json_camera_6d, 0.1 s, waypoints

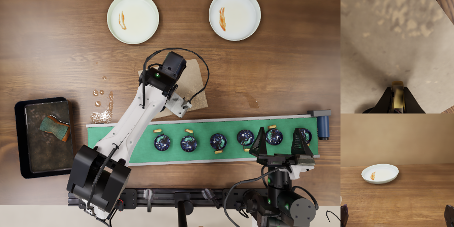R 298 50 562, 4 -100 6, 100 5 1, 94. L -30 -59 729, -1 2 100, -53 84 -3, 9. Camera 749, 0 -1 -100
{"right": {"position": [0.298, 0.050, 0.562], "rotation": [0.015, -0.059, -0.998, 0.999, 0.045, 0.012], "gripper": 0.094}, "left": {"position": [-0.030, -0.059, 0.729], "rotation": [0.845, 0.535, -0.001, -0.535, 0.844, -0.027], "gripper": 0.009}}

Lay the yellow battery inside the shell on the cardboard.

{"right": {"position": [0.298, 0.050, 0.562], "rotation": [0.014, -0.058, -0.998, 0.999, 0.045, 0.012], "gripper": 0.094}, "left": {"position": [-0.026, -0.072, 0.684], "rotation": [0.893, 0.450, -0.004, -0.449, 0.892, 0.040], "gripper": 0.001}}
